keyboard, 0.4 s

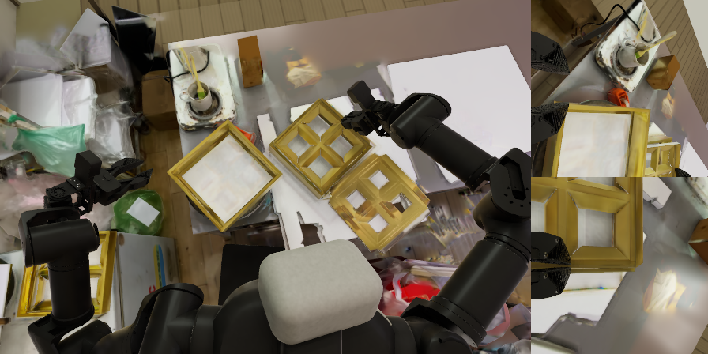R 274 974 438, -26 88 41, 72 -11 69, 2. L -350 847 233, 46 68 56, 78 -1 -63, 35. Camera 1102, 0 97 23, 100 0 0

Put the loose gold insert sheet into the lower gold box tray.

R> f10 x2
